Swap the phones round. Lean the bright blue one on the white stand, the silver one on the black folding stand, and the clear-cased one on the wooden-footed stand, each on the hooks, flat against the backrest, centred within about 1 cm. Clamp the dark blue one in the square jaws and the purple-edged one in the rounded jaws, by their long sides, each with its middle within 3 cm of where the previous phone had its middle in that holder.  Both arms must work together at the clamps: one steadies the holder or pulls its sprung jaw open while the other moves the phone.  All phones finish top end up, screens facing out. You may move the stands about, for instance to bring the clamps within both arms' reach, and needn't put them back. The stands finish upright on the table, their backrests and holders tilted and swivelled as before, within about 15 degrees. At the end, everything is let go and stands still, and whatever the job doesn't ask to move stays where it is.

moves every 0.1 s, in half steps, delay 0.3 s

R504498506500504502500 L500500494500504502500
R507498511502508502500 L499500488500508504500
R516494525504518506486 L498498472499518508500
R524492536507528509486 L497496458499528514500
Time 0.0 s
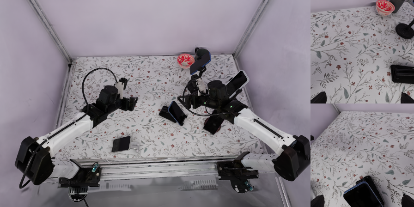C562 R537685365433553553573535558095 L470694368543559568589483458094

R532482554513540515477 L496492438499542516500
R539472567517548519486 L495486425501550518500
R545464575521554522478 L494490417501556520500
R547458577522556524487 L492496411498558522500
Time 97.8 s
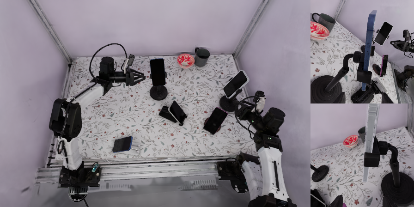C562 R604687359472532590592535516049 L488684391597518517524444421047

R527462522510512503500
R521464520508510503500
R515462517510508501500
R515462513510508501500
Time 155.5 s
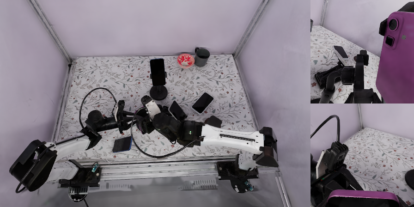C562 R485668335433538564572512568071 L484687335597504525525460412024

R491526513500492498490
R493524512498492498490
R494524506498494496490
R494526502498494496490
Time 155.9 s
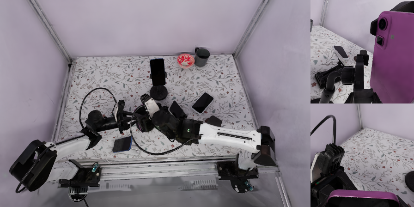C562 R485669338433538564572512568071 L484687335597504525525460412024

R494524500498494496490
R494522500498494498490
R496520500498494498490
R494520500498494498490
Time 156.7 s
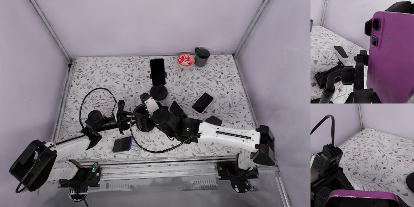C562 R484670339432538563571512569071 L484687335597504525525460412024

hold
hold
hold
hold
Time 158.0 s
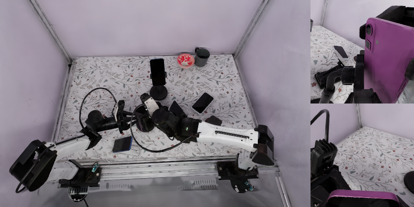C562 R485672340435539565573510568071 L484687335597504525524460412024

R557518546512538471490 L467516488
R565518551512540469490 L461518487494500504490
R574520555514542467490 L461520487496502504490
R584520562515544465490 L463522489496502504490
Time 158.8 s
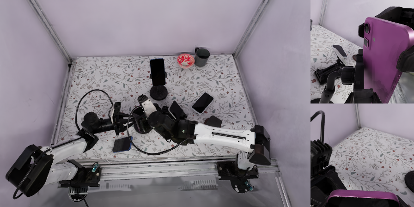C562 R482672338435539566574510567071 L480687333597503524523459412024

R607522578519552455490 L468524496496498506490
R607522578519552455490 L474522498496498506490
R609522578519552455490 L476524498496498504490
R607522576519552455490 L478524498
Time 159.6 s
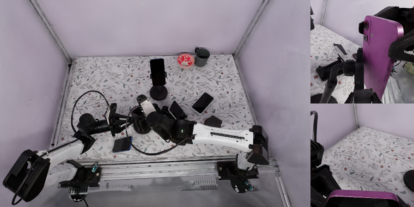C562 R482672339438540567575509565071 L476687331597503524523459412024

R607522576519550457490 L484522501496498504490
R607522576519550457490 L484522501496498504490
R607522576519548457490 L484522501496498504490
R607522574519548457490 L484522501496498504490
R607522576519548457490 L484522501496498504490
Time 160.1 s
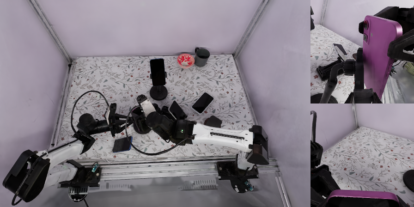C562 R482672339438540568576509565071 L476687331597503524523459412024

R607522576519548457490 L482522501496498504490
R607522576519548457490 L478522498496498504490
R607522576519548457490 L474524496496498504490
R607522576519548457490 L472524496496498504490
R607522574519548457490 L472522496496498504490
R607522576519548457490 L474522496496498506490
R607522576519548457490 L476522498496498506490
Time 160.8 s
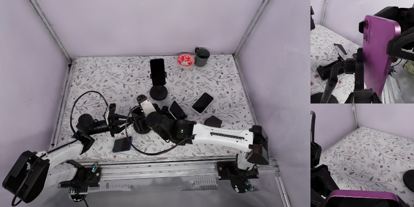C562 R482672339438540568576509565071 L475687331597503524523459412024

R607522574519548457490 L480522499496498504490
R605522574519548457490 L484522499
R605522574519548457490 L486522501
R605522574519548457490 L486522501
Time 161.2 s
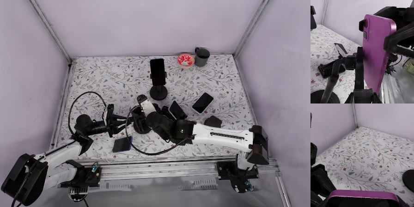C562 R482672339438540568576508564071 L473688330597503524523459412024

R605522574519546457490 L486520501
R605522574519546457490 L486520501
R605522574519548457490 L486522501
R605522574519548457490 L486520501
R605522574519550457490 L486520501
R605522574519552455490 L486520501
R605520574521556453490 L486522501
R605520574524562450490 L486520501
R605518574526566448490 L486520501
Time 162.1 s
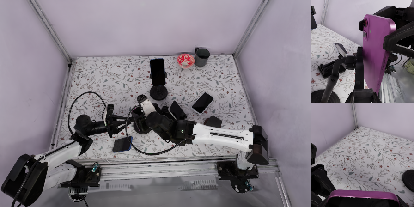C562 R482672339439540568576508564071 L473688330597503524523459412024

R607514574528570446490 L486522501
R609512572528570446490 L486522501
R609508570530570446490 L488522501
R611506570530568446490 L488522499
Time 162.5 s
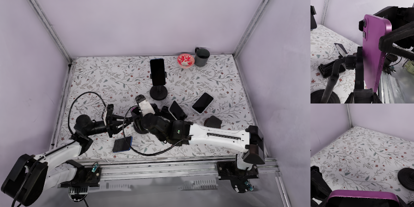C562 R482672340446541573581504558071 L473688330597503525523458412024

R611502568530566446490 L488522499
R608502564528562448490 L492520501
R606500562527558452490 L498520502
R600500555525550456490 L510518507
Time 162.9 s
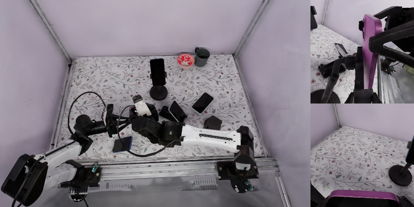C562 R481673341458542581588498547071 L473688331597503525524458412024

R593500551523542462490 L521514512
R581500544518534467490 L533512518500498504490
R573500539516530471490 L537510521
R571502539516528469490 L527510516
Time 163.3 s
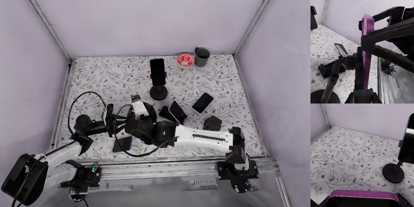C562 R481673343468541585593495537071 L474688331597503525524458412024

R564502535514524473490 L521510514
R552504528512520479490 L519508513
R544504523511518481490 L519508515500496504490
R539504521509516485490 L517506513
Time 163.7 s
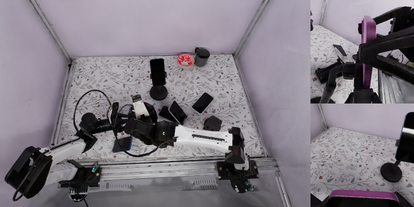C562 R483673343470541586593494535071 L479687332597503524523459412024

R531504514507512488490 L513504513
R525504512507510492490 L513504513500496502490
R523504510505510492490 L511504513
R520504507504508494490 L511502511
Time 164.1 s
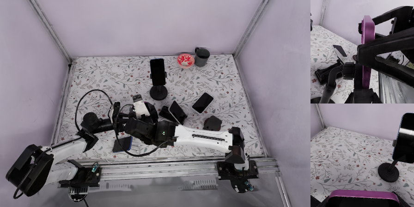C562 R484673343472541587594492534071 L480687333597503524523459412024

R516502505504508496490 L511502511
R516504505504508496490 L511502511
R516504505504508496490 L509502511
R516504505504508496490 L509502511
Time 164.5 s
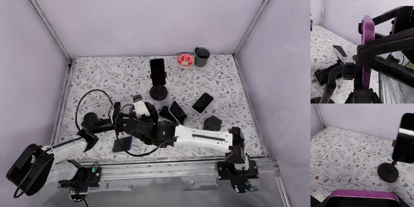C562 R484673343472541587594492534071 L480687333597502524523459412024

R516504505504508496490 L509502511
R516502505504508496490 L509502511
R516502505504508496490 L509502511
R516502505504508496490 L509502511
R514504505504508496490 L509502511
R514502505502506496490 L509502511
R514502507502506496490 L509502511
R514502507502506496490 L509502511
R514502505502506496524 L509502511500498502524
R514502505502506496524 L509502511500498502524
R512502507502506496523 L509502511500496502522
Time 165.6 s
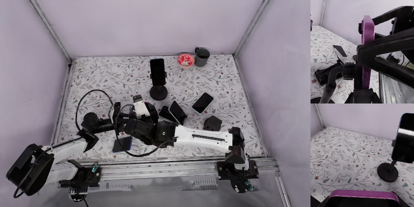C562 R484673343473540587594492533071 L480687333597503524523459412024

R502504500 L503486518508494499500
R496506496496494496500 L497472520514492495500
R494506496496494496500 L497472516514494495500
R494506496496494496500 L495480512512496497500
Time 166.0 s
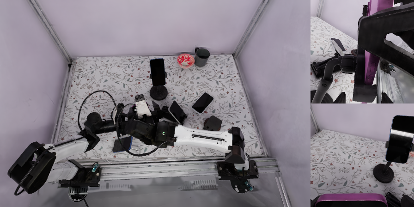C562 R486673345477537590596491528094 L482691332597507522523454414047

R497504490496494496500 L492484505512498497500
R497502482496494498500 L486486501510498497500
R502494466494494498500 L472488498508498499500
R510486451494494498500 L459490491506500498500
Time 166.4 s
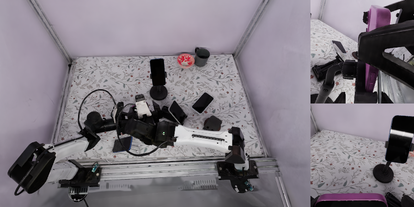C562 R486673345477537590596491528094 L482689333597506523523455414047

R532478440488494499500 L451496484504500500526
R551462435484496505500 L450512474500504502526
R578456451477500508500 L464528471494508506540
R596456469471504512500 L474532472492508505523
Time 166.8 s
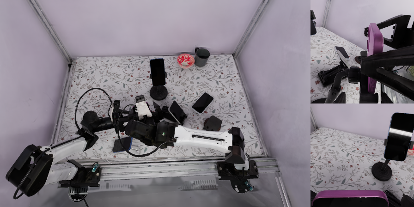C562 R487674344478539590595489528094 L480686335596503527525459412047

R598466479469506514500 L484532475490508505515
R595484493467510514500 L490530477492508505500
R594500509465516512500 L491528481492508505500
R591514514463518507500 L493528483492506505500
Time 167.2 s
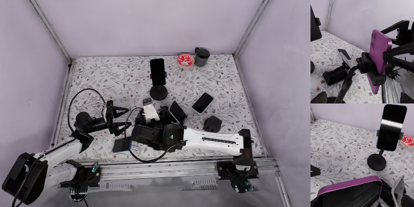C562 R497671337479547586595490529094 L473684334596501528526462411093

R587524522462518505500 L495526484492506505500
R582534526462518503500 L495526484492504503500
R574536527462518503500 L495522486494504504500
R566538533464518505500 L497516492
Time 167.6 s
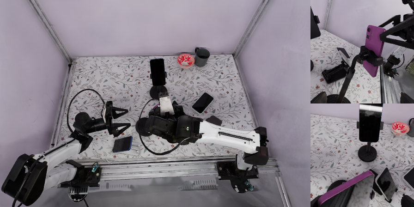C562 R510669339484556581598496522094 L473684333596501527525462411094

R558540532465518508500 L498506498
R554540534465516508500
R550540534467518512500
R546540533467518514500
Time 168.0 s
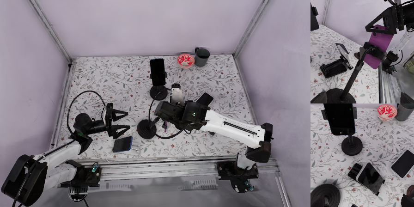C562 R524676349497570572600497507094 L472687331597504525524459412094

R540544533467518514500
R538548531467518514500
R536554533467518516500
R530558530467518514500
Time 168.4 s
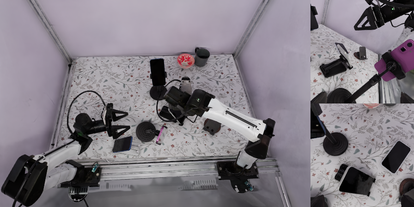C562 R535681358505579561600498494094 L472687331597504524524459412094

R532564530467518516500
R530566530467518516500
R528560528471518518500
R530560530471518518500
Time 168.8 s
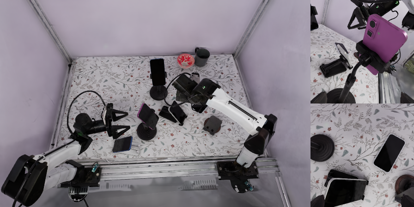C562 R545687366510586550598500481094 L472687331597504524524459412094

R530562530471520518500
R530564532473520518500
R532564532473520518500
R530560532475518520500
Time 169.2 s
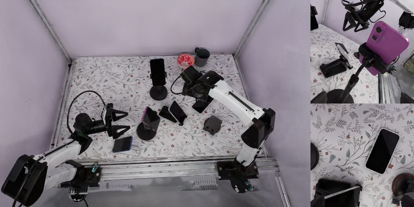C562 R554695372512592537595501467094 L472687331597504524524459412094

R530558534476518520500
R512540525483512519500
R512540527485512519500
R512536531486512521500
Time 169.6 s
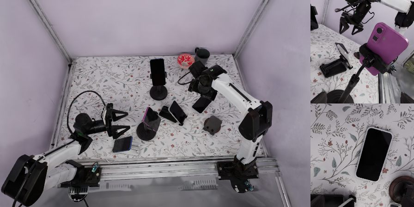C562 R563703378513596525590499456094 L472687331597504524524459412094

R519538537486514521500
R514532535491512519500
R510528531493510518500
R500520526495506518500
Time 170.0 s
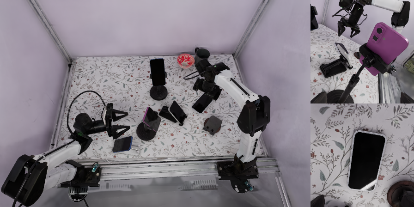C562 R572712382512599512584497445094 L472687331597504524524459412094

R494518526497504518500
R492516526497502518500
R494514522497502516500
R488510521499502516500
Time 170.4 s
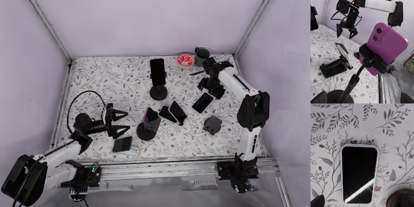C562 R579717385510599506578495438094 L472687331597504524524459412094

R481502519501498514500
R479502517501498514500
R481502517501498514500
R487504515501500514500
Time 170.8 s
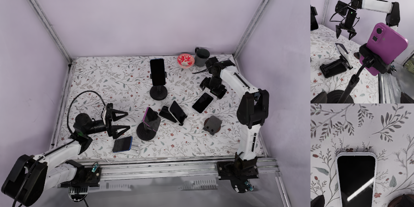C562 R582721387508600502576495435094 L472687331597504524524459412094

R489508515499500512500
R485504515501498512500
R479502515501496512500
R475498512503496512500
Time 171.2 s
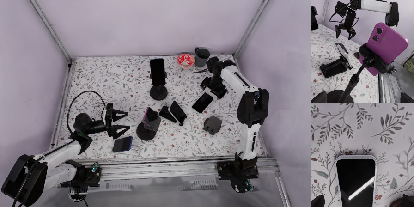C562 R583722388507600501574496433094 L472687331597504524524459412094

R473494512503496512500
R475494512503496512500
R475494512503496510500
R479496511503496510500
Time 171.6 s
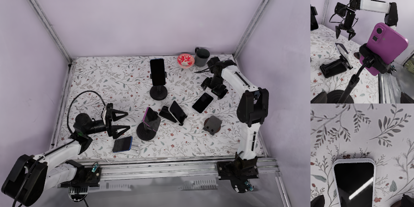C562 R584723388506600500574495433094 L472687331597504524524459412094

R484500505502496506500
R490502503
R494502502
R498500502
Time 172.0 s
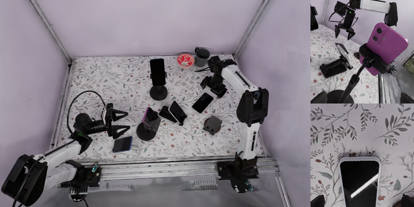C562 R582722389503600501574499433094 L472687331597504524524459412094

hold
hold
hold
R502504502
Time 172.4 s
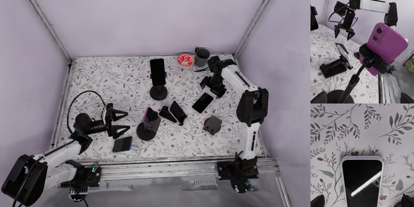C562 R582722390501600501575500434094 L472687331597504524524459412094

R502510502
R504524502
R504538500
R506554496498502500500
R507564490
R507562490
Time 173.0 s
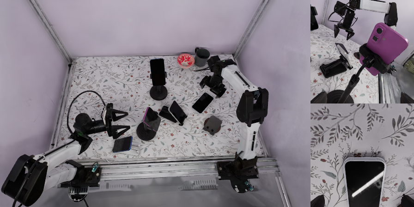C562 R581723391501600503575501434094 L472687331597504524524459412094

R502544494
R502536494
R503532492496500502500
R505536488
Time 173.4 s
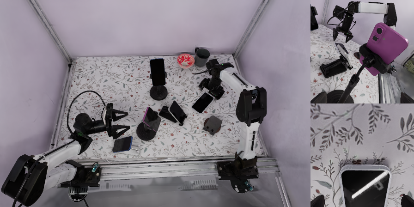C562 R581729391501600502575501434094 L472687331597504524524459412094

R505538486492500499500
R507536484492502499500
R507534484494502500500
R507532484494502500500
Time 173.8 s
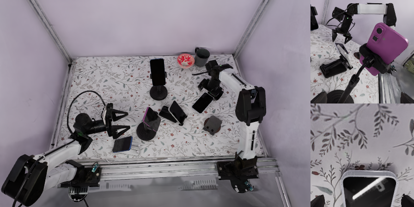C562 R581732392500600504575503434094 L472687331597504524524459412094

R507526484
R507520486
R509518485494502500500
R509518483494502500500
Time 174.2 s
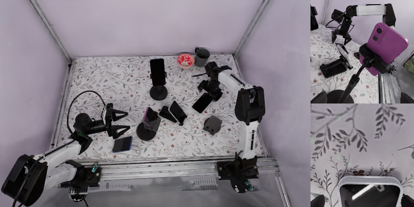C562 R581735392500600503575502434094 L472687331597504524524459412094

R507518482494502500500
R507514484494502500500
R505506492
hold
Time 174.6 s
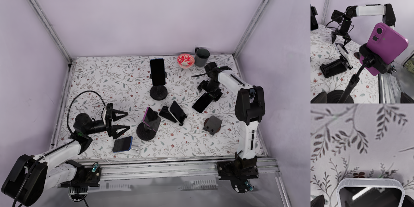C562 R581735392500600503575502434094 L472687331597504524524459412094

hold
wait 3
R500500498500500500460
R500500500500500500460
R498500500500500500460
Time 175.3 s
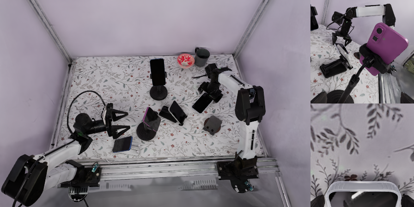C562 R582737390500600501575501433094 L472687331597504524524459412094

R500500500500500500460
R500500500500500500460
R500500500500500500460
R500494500
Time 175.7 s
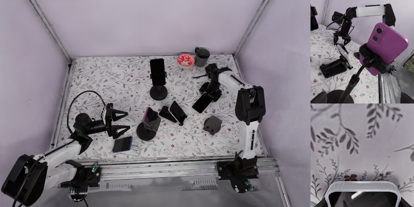C562 R582737390499600501575501433075 L472687331597504524524459412094

R500488500
R500470498
R500454498
R493426491504500494490
R485398487511498491490
R474366476525498484490
R464338465538496479490
R470358472535498482490
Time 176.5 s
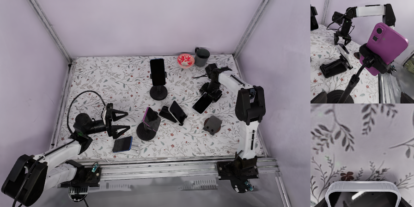C562 R582736389501600498575499433075 L472687331597504524524459412094

R479370452538500479490
R492388439538502475490
R506396420542502467490
R504382418552500468490
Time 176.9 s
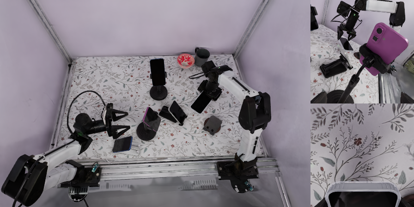C562 R576719384507599512577502437075 L472687331597504524524459412094

R515390423556500468490
R533408432554502468490
R539434457544504471490
R542450469542504471490
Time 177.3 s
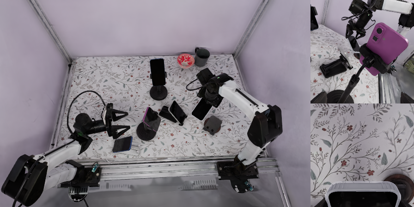C562 R574708370519595526580500440075 L472687331597504524524459412094

R542456475542504473490
R542460473542502475490
R531454484537502483490
R528452496537504485490
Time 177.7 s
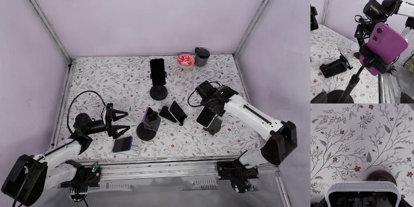C562 R578702360528587539581500442075 L472687331597504524524459412094

R526458502535504486490
R526466498533504486490
R522466498531502488490
R520462501531502490490
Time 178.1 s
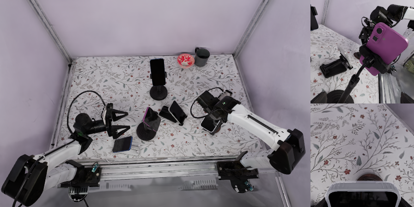C562 R583701354537579549582497443075 L472687331597504524524459412094

R516462507529502492490
R516464507529504490490
R516464505529502490490
R516466505527502492490
